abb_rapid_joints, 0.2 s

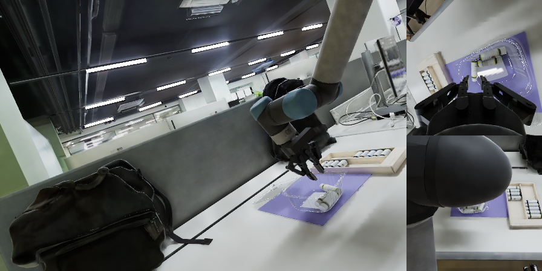R joints -188 -65 114 -135 -110 195, 522 -23 91, -12 -32 -94, 36 87 -35, 28. Camera 71 598 381, 86 -51 -5, -49 -79 -37
MoveAbsJ [-188.2,-64.6,113.8,-134.7,-109.5,194.8], vmax, fine, tool0;
g_MoveTo 28.4;

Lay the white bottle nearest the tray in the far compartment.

MoveAbsJ [-189.2,-62.1,115.2,-138.7,-109.4,193.3], vmax, fine, tool0;
